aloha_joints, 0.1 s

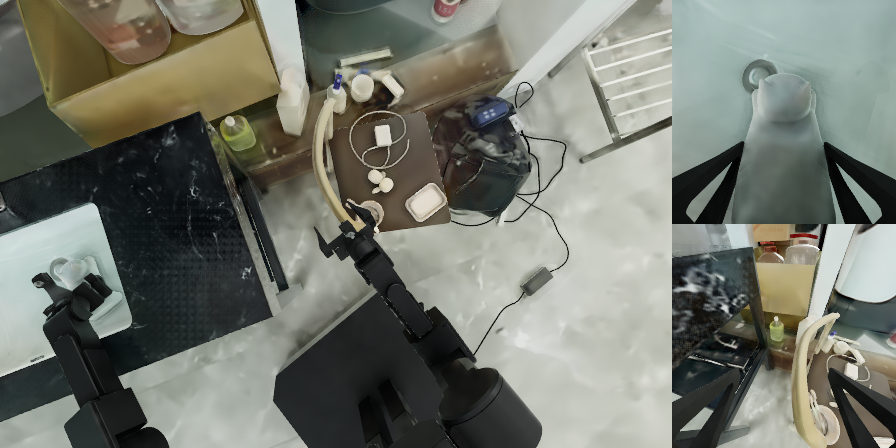R joints 1 5 -2 -113 -5 -1 44, 447 -234 -76, 93 -2 -37, -1 -100 1, 99. L joints 68 -26 -71 30 73 3 -48, 694 357 -108, 49 1 -87, 3 -100 0, 87. Camera 339 -147 930, 9 -8 -99, -62 -78 0
[1.188, -0.459, -1.231, 0.519, 1.274, 0.057, -0.837, 0.87, 0.017, 0.089, -0.038, -1.966, -0.080, -0.013, 0.760, 0.99]

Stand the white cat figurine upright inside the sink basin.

[1.188, -0.450, -1.229, 0.511, 1.279, 0.063, -0.842, 0.98, 0.023, 0.114, -0.059, -1.969, -0.122, 0.002, 0.788, 0.92]
